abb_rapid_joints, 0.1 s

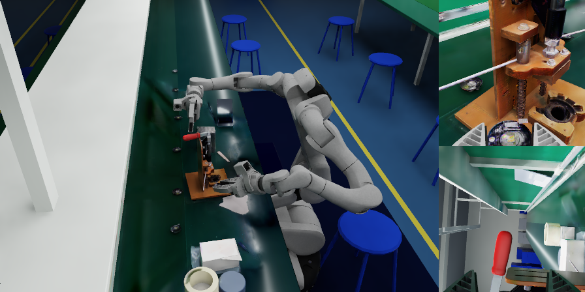R joints -26 -64 -42 -88 160 -69 2, 483 -28 257, 9 99 4, 7 3 -100, 62. L joints 117 40 -56 -151 -49 50 -42, 380 211 88, 62 -61 -50, -70 -72 0, 40. Camera 513 1510 1184, -8 -82 -56, -99 10 0
T_ROB_R: MoveAbsJ [-26.1,-63.9,-42.2,-87.7,160.4,-69.2,1.6], vmax, fine, tool0;
T_ROB_R: g_MoveTo 62.1;
T_ROB_L: MoveAbsJ [117.1,39.8,-55.6,-151.0,-48.8,50.2,-42.1], vmax, fine, tool0;
T_ROB_L: g_MoveTo 40.4;

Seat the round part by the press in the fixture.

T_ROB_R: g_MoveTo 61.8;
T_ROB_L: MoveAbsJ [117.2,38.5,-55.3,-158.4,-51.8,53.6,-38.9], vmax, fine, tool0;
T_ROB_L: g_MoveTo 34.5;
